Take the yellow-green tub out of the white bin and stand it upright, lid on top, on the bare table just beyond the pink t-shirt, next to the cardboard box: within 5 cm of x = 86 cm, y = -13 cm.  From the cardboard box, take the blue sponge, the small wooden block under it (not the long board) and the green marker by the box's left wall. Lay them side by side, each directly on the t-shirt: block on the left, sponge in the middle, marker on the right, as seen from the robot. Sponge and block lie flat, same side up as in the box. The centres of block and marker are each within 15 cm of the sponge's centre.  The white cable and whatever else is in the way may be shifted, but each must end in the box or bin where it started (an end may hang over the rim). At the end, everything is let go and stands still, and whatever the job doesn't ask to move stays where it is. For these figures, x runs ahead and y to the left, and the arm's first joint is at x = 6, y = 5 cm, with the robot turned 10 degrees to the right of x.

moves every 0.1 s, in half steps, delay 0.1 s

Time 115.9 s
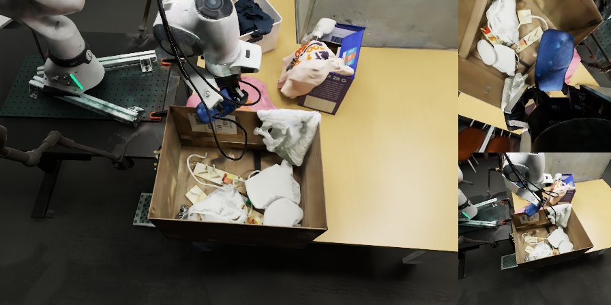C562 R503680390510599512441496581057e388573409

R535492583497558503490
R535508581497556503490
R537522581497554503490
R527522557497542503490
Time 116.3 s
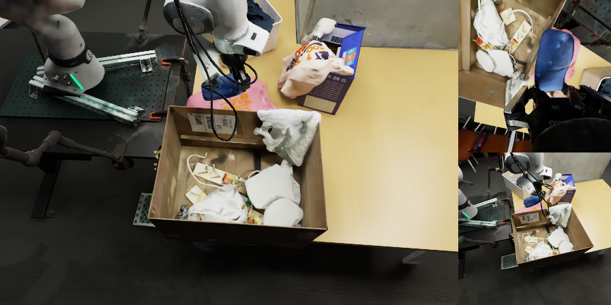C562 R509680403511599507465498594057e392570416

R526536546497536503490
R525550543497534503490
R528562546497534503490
R529578550499530502490
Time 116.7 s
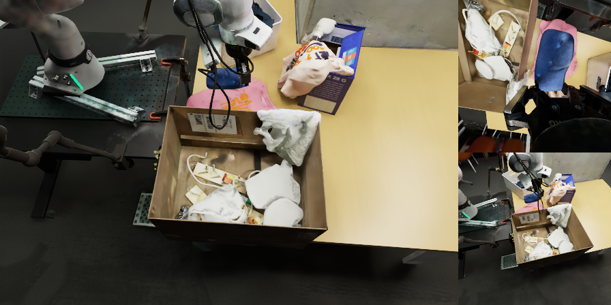C562 R512684411511599502483500599057e396571419

R532590551501526502490
R531598547502524501490
R526578532503518503490
R523580527505514503490
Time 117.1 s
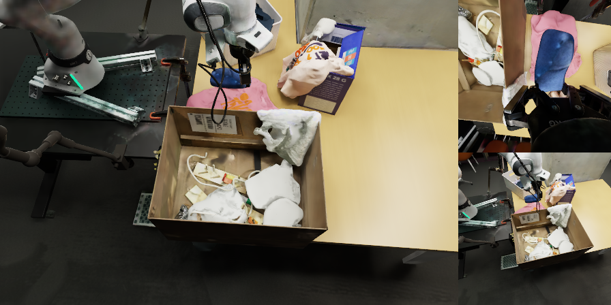C562 R515695418511599498495502600057e403574419

R526584524503514503490
R528594525502514501490
R528578523502510501490
R528586525502510501490
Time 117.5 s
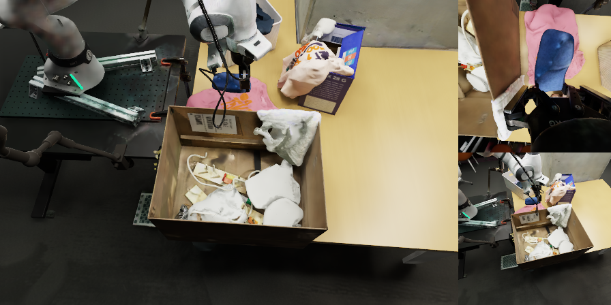C562 R516705422510599498501502600057e408578417

R530590524502510501490
R531600526502512501490
R528584523503510503490
R528590523503510503490
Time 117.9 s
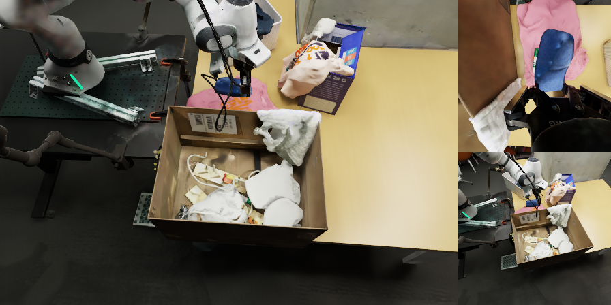C562 R517716425510599497505502600057e415584416

R530594522501510502490
R530604524501510502490
R525588522501508502490
R525594522501508502490
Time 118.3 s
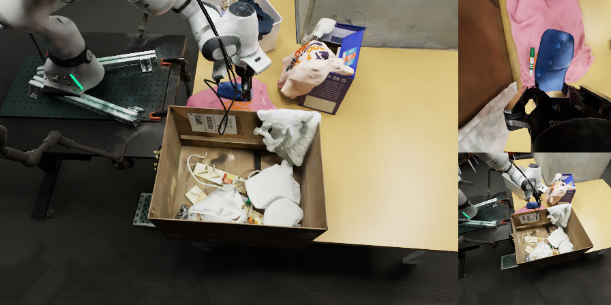C562 R519726428510599497508502600057e421590416

R524598518501508502490
R524604516499510502490
R521592515501508502490
R520588511501506502490
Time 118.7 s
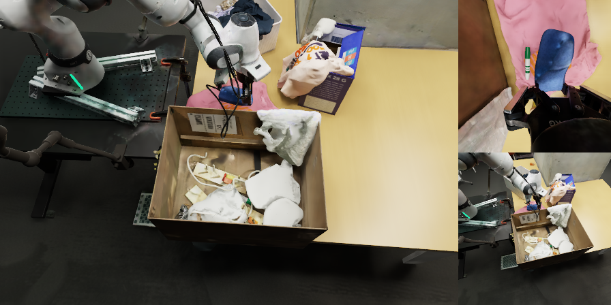C562 R520737430509600497511502599057e426596417

R518578505
R515572502
R513568500
R511562503
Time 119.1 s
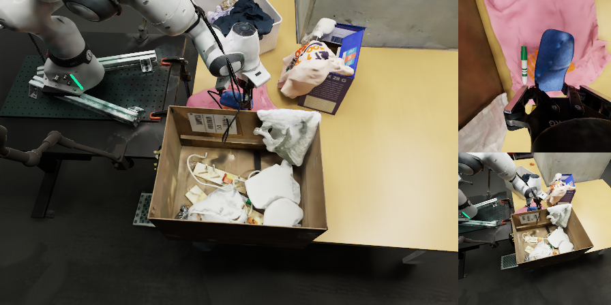C562 R521745431509600498512501599057e430602417

R511556503
R511550503
R511548503
R509548503
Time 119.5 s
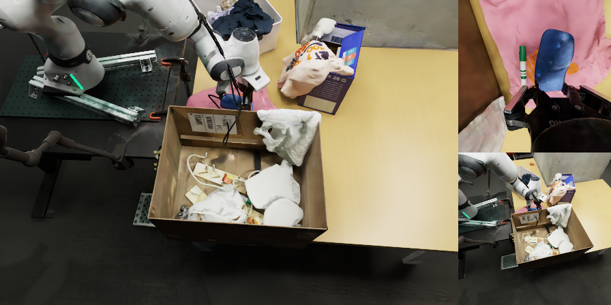C562 R521749431509600498512501599057e432606417

R509548503
R507542504
R507538504
R507532504
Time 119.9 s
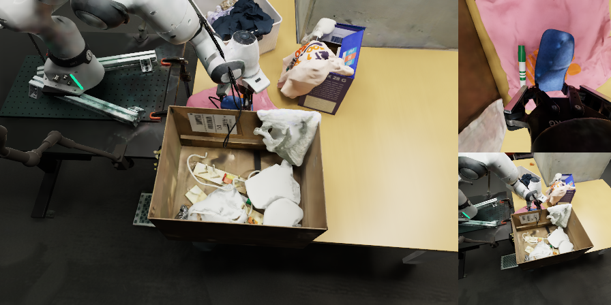C562 R521752431509600498512501599057e433607417

R507530502
R507528502
R507528502
R505526503
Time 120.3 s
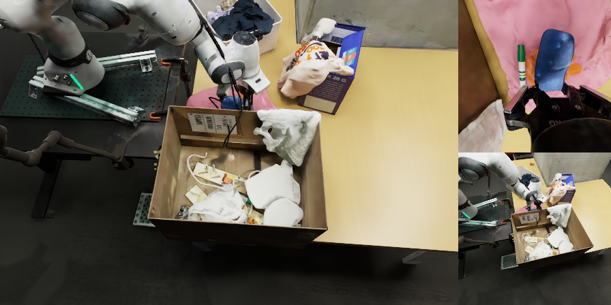C562 R522753431509600498513501599057e433608417

R505520503
R504510501
hold
R499496496
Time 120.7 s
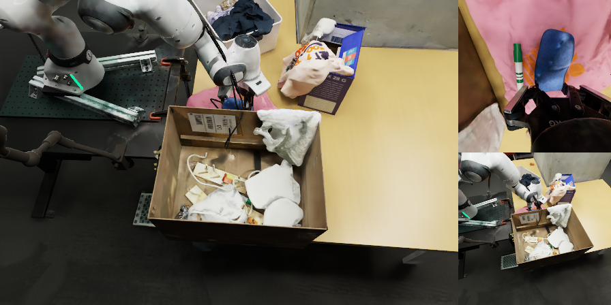C562 R522756432509600498513501599057e435611417

R497494497
R495494497
R493496498
R493496498
R493496498
R496494499
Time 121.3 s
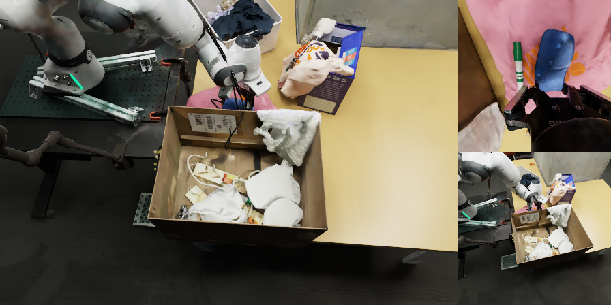C562 R523756432509600497513501599057e435612417

R496494499
R496494499
R496494499
R496496501
R496496501
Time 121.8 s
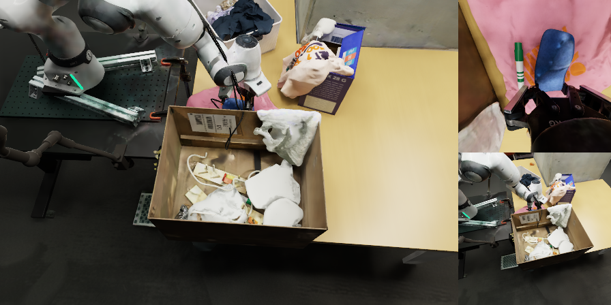C562 R523756431509600497513502599057e435611417

R494498502
R497500503
R497500503
hold
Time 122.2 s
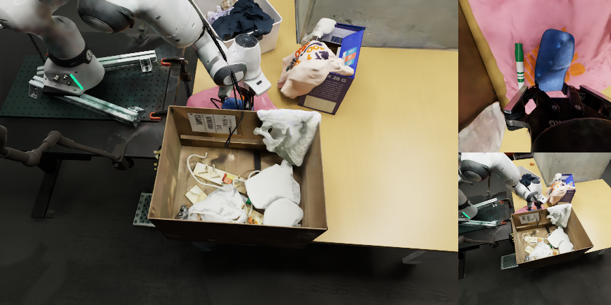C562 R522756431508600497513502599057e435611417

hold
hold
hold
R502498499500500500514
R502496499500500500513
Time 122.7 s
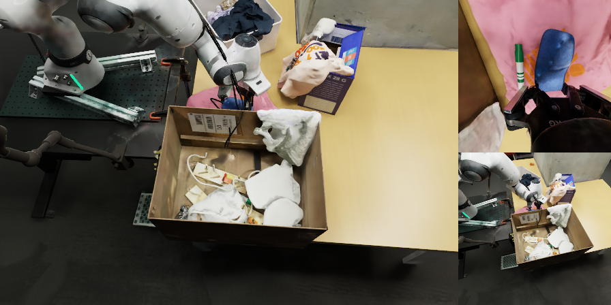C562 R522756432508600497513502599057e435610417

R502456499500500500513
R500418500500500500507
R493376492501504504500
R482350482502506506500
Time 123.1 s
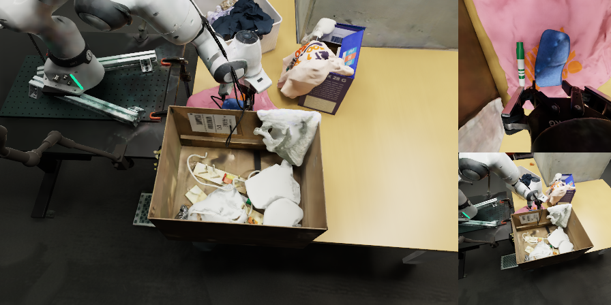C562 R523750431509600496514502599070e433607417

R471342471503508510500
R460342464503508511500
R454348459506508513500
R454352459507508515500
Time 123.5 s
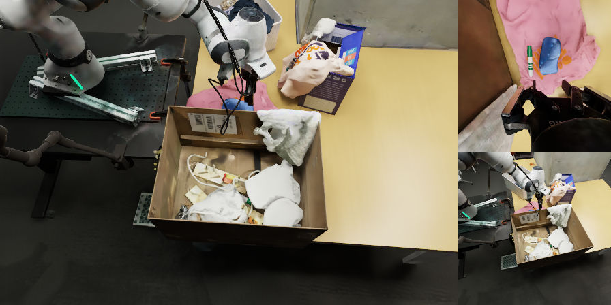C562 R522727426505600496520503598069e424593416

R453356456507510515500
R455358453507510515500
R449366442508512514500
R446374433509514516500
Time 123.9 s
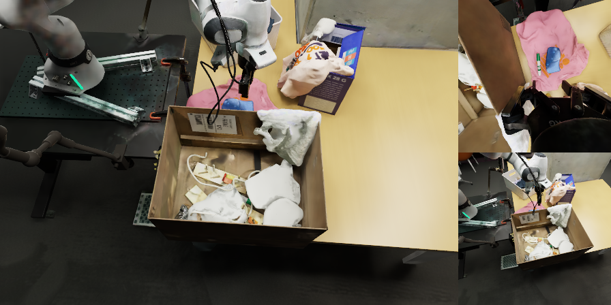C562 R516705418498600497527504596069e413582417

R447402428510512514500
R454424430510512512500
R460442435512510511500
R477462457511506507500
